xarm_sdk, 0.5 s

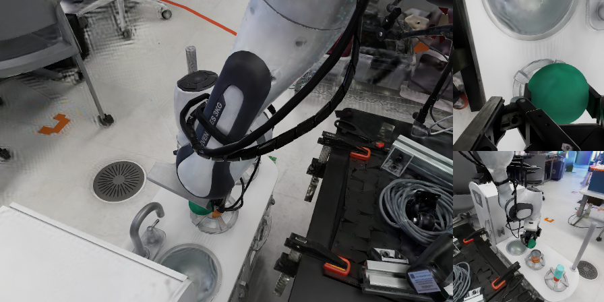R 579 47 130, 1 4 -100, 100 -7 1, 57. Camera 345 430 813, 27 -60 -75, -91 -41 0
arm.set_servo_cartesian([578.5, 47.1, 130.1, 179.6, -2.2, 86.2])
arm.set_gripper_position(555)

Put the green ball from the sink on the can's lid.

arm.set_servo_cartesian([576.7, 3.4, 130.2, 180.3, -0.4, 88.2])
arm.set_gripper_position(167)
